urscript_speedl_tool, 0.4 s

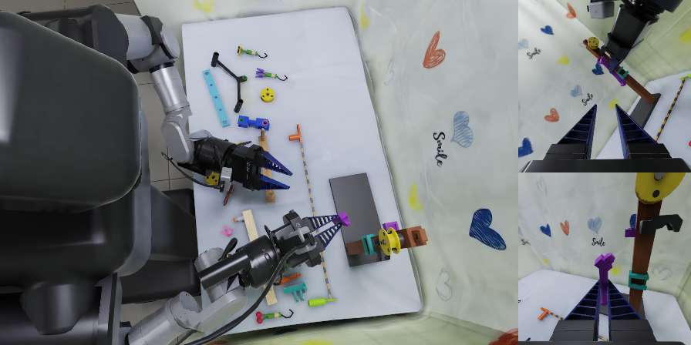R 172 719 95, 88 7 47, 46 7 -88, 13. L 64 763 196, 87 -25 -43, -11 74 -66, 37. Camera 970, 0 96 27, 100 0 0

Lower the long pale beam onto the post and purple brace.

speedl(in_tool([-0.001, 0.105, -0.055, -0.28, -0.37, -0.53]), a=5) # right
rq_move(255) # right
speedl(in_tool([0.035, 0.183, -0.077, -0.94, -0.20, -0.67]), a=5) # left
rq_move(140) # left
